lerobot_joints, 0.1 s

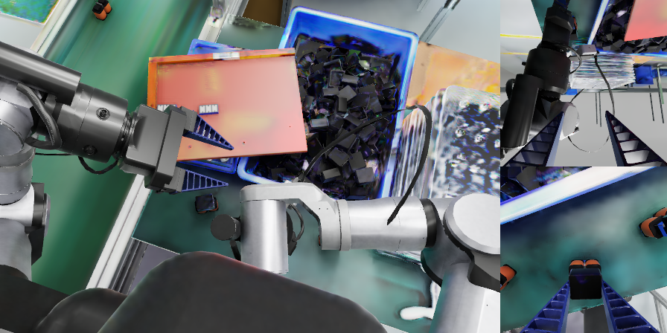R joints -83 -31 84 -119 -64 86 36, 249 -21 76, 18 -6 -98, -28 -96 0, 41. L joints -28 44 17 -134 103 92 -70, 289 78 349, 14 -81 -57, 98 17 0, 57. Camera 143 -10 835, 30 10 -95, 30 -95 0
{"right_j1.pos": -83.4, "right_j2.pos": -30.9, "right_j3.pos": 83.7, "right_j4.pos": -118.5, "right_j5.pos": -64.2, "right_j6.pos": 86.3, "right_j7.pos": 35.5, "right_grip.pos": 40, "left_j1.pos": -27.8, "left_j2.pos": 44.1, "left_j3.pos": 17.0, "left_j4.pos": -133.5, "left_j5.pos": 102.7, "left_j6.pos": 91.7, "left_j7.pos": -70.0, "left_grip.pos": 55}

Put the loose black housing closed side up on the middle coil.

{"right_j1.pos": -83.2, "right_j2.pos": -30.8, "right_j3.pos": 83.9, "right_j4.pos": -118.6, "right_j5.pos": -63.9, "right_j6.pos": 86.1, "right_j7.pos": 35.7, "right_grip.pos": 56, "left_j1.pos": -27.8, "left_j2.pos": 44.1, "left_j3.pos": 17.0, "left_j4.pos": -133.5, "left_j5.pos": 102.7, "left_j6.pos": 91.7, "left_j7.pos": -70.0, "left_grip.pos": 55}
